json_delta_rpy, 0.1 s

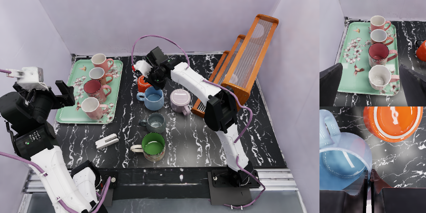R 417 37 118, 29 41 -86, 93 -34 15, 6. L 252 375 339, 99 4 -15, 4 -100 0, 87. Camera -126 17 852, 51 0 -86, -1 -100 -1

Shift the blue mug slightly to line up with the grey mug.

{"right": {"position": {"x": -1.1, "y": 0.7, "z": -4.1}, "rotation": {"roll": 0.3, "pitch": 0.0, "yaw": 2.2}, "grip": 0.00}, "left": {"grip": 1.00}}
